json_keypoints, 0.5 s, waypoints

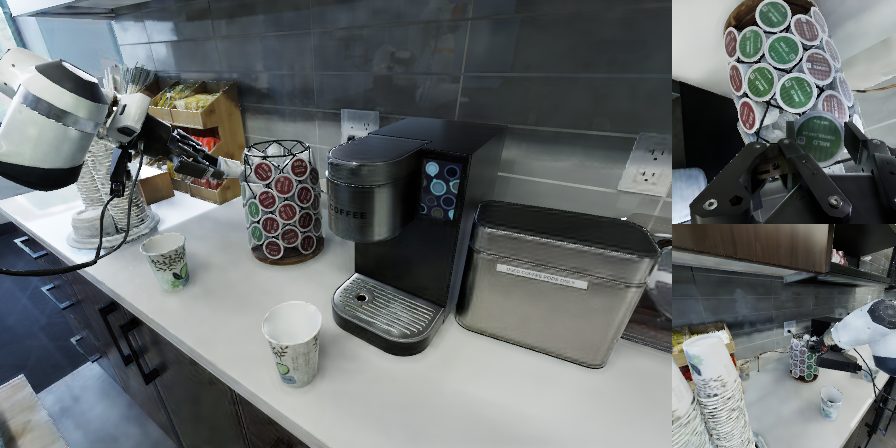R 565 77 246, 75 -25 -61, 49 83 26, 48. Camera 172 -549 463, 70 54 -47, 60 -80 -3
{"arm": {"points": [475.5, 106.5, 319.3, 548.8, 48.7, 236.7, 581.9, 104.9, 254.3]}}

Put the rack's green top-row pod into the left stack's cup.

{"arm": {"points": [427.8, 126.0, 297.3, 458.3, 95.5, 184.5, 472.0, 119.5, 185.1]}}
